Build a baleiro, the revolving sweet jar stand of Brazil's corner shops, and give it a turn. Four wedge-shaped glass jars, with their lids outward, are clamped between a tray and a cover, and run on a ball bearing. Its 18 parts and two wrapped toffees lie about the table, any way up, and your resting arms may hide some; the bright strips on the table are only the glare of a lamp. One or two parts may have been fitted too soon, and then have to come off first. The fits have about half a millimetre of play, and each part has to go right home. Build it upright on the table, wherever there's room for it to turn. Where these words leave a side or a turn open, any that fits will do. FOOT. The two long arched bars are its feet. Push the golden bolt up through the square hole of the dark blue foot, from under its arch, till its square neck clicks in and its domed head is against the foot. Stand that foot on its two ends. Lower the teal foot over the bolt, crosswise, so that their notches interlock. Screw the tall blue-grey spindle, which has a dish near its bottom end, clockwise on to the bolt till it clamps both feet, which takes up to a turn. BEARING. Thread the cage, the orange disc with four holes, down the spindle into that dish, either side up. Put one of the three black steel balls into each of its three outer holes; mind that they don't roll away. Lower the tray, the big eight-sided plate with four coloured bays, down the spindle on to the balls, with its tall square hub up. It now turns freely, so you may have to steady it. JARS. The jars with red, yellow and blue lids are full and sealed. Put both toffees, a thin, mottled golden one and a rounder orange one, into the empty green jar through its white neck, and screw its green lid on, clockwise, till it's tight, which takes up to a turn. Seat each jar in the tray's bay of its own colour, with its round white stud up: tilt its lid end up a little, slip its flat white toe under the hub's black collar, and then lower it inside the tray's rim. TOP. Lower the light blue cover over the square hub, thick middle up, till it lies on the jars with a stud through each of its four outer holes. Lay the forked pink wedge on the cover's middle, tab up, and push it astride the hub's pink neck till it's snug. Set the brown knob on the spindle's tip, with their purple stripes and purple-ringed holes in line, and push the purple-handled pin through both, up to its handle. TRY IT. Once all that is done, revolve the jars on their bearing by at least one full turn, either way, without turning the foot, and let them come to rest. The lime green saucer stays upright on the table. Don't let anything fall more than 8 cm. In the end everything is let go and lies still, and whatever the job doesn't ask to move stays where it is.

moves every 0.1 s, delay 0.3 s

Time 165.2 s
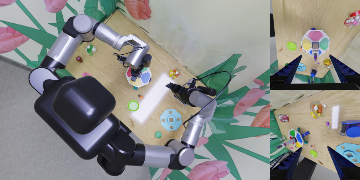C583 R557770287474590535565543438092e551704207 L507757314499600500538501592102e445680342

R508517527500505484500 L496505515504518499500
R508517526500505483500 L496507516505518499500
R508518526500505483500 L495510517505518499500
R508517527500505484500 L495510517504518499500
R508517527499505484500 L495510517504518499500
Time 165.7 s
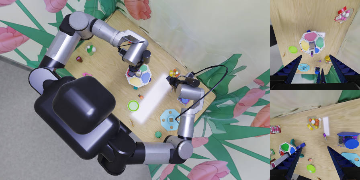C583 R563778298501594535567525431092e550706214 L507755320502600506560494580102e443679343

R510518527499505484500 L495510516505518499500
R510522524499504487500 L495510515505517499500
R512525522499504488500e481517528 L496509515505517499500
R509518514499503492500e485513519 L497507510503511500500
R502508504 L496507510503511500500e492509504
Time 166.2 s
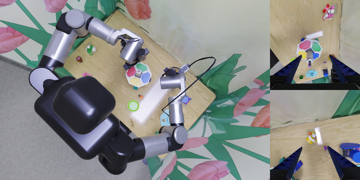C583 R570788313534588533565504424092e545712227 L505760329508599514584485552102e438680347

R503501499 L496508515504516499500e488509506
L495510516504518499500
L496509516505518499500
L495510516505518499500
L495510516504518499500
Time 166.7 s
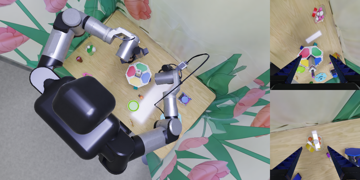C583 R571791316538587532563501423092e542716232 L504763336514597518594481528102e433682349

L494511516504518500500
L495510517505518499500
L495510517505518499500
L494510516505518499500
L495510516505518499500e484509503
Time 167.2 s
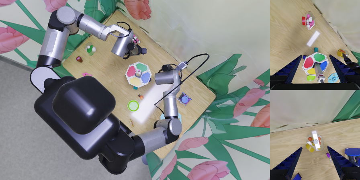C583 R571791316538587532563501423092e542716232 L502767344523595521597478493102e425683351

L495511516505518499500e484509503
L496510515504517499500
L495509518505517499500
L494510518505517499500
L494511518505517499500
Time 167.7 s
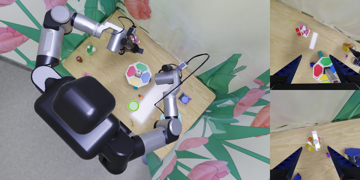C583 R571791316538587532563501423092e542716232 L500772352533592520587479455102e417685353

L495511518505517500500
L494510518504517500500
L494510519504517499500e487507500
L494510520505517499500e488508500
L495510518505516499500
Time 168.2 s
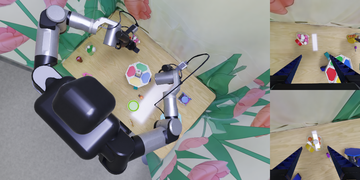C583 R571791316538587532563501423092e542716232 L499776359540590516569482429102e412686354

L496509518505517498500
L494510519504517499500
L493510520504516500500
L494510520505516499500
L496510518505517498500
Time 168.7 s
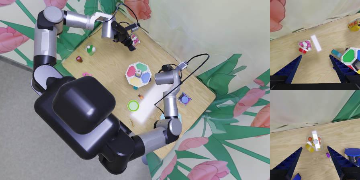C583 R571791316538587532563501423092e542716232 L497780367546588509540488409102e408689354

L496509518505517499500
L496508517504514499500
L496506513503509499500
L498507509502505500500
L501508506501504500500
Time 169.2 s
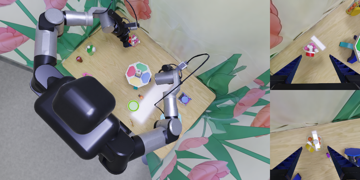C583 R571791316538587532563501423092e542716232 L494785376550587501508497400102e408693353

L501508505501504500500
L499507505501503500500
L500506504500503500500
L500506504500503500500
L500505505501502500500
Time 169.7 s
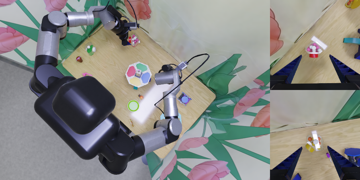C583 R571791316538587532563501423092e542716232 L495787378550586499500499400102e409696352

L500505503501502500500
L500503501
L499502501
hold
hold
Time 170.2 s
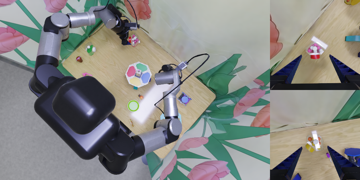C583 R571791316538587532563501423092e541716232 L495790379550586498495500400102e411698352

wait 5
R504509503
R507515506
R505515504500501501500
R505512504
R504511504
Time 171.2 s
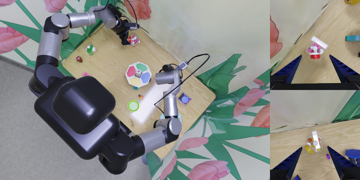C583 R573794317538587532563501423092e541716233 L495790380550586498495500400102e411699352

R503509503
R501506502
R500505502
R500506503
R501506502
